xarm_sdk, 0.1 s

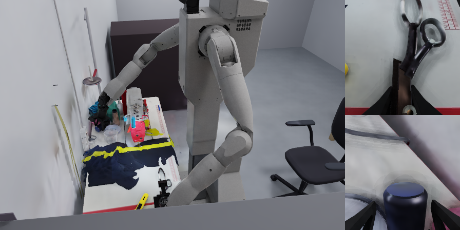R 666 -240 33, 30 10 -95, 70 -70 15, 67. L 315 423 14, -1 -79 -62, -100 1 1, 22. Base. Camera 425 1340 1170, -14 -81 -56, -98 17 0
right.set_servo_cartesian([665.6, -240.0, 33.3, 171.3, -16.0, 47.5])
right.set_gripper_position(630)
left.set_servo_cartesian([315.4, 422.7, 13.7, 179.2, -52.0, -89.9])
left.set_gripper_position(209)
base.move(0.0, 0.0, 0.0)

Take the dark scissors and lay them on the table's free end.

right.set_servo_cartesian([665.6, -240.0, 33.3, 171.5, -16.0, 47.5])
right.set_gripper_position(314)
left.set_servo_cartesian([319.3, 421.7, 14.6, 179.7, -52.2, -89.3])
left.set_gripper_position(474)
